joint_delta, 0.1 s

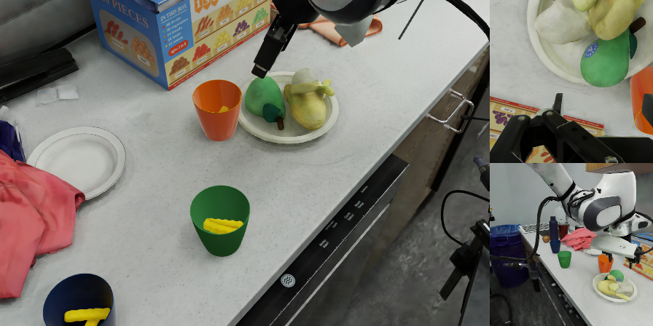R joints -35 12 20 -124 6 154 -27, 622 -154 101, 34 2 -94, -11 99 -2, 80. Camera 338 438 612, 31 -57 -76, -88 -48 0

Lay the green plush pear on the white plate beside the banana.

R487421508495548412461509
